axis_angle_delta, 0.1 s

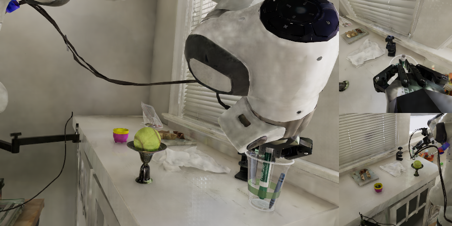R 663 -200 105, 51 61 -61, 76 -65 -2, 17. Camera 317 -591 241, 29 95 -13, 96 -28 9

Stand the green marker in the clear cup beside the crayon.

position: 0.0 0.0 0.0; rotation: -0.69 -0.72 -0.09 0.1; gripper: 0.0
